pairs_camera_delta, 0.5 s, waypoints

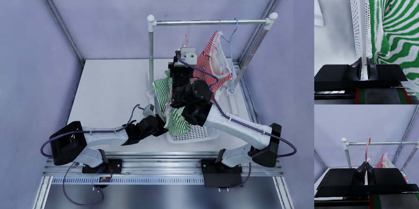R 86 -178 619, 5 -96 26, 100 3 -8, 4. L 55 122 906, 62 -21 76, 65 -40 -64, 14. Camera 951, -2 -51 -86

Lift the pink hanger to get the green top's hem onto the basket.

R: position x=-3 y=-49 z=+36 rotation rx=-0.3 ry=+1.5 rz=+3.6 grip=-4 | L: position x=-8 y=-60 z=+37 rotation rx=-0.5 ry=+3.8 rz=+4.8 grip=-14
